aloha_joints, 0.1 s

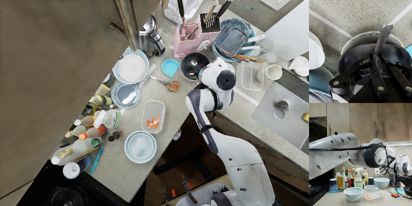R joints -25 63 7 -53 -9 137 7, 816 -326 79, 32 -15 -94, 40 92 -1, 9. Camera 718 3 861, 5 -3 -100, -44 -90 0
[-0.437, 1.106, 0.118, -0.923, -0.150, 2.398, 0.119, 0.10]

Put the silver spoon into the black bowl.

[-0.437, 1.113, 0.121, -0.911, -0.136, 2.388, 0.102, 0.00]
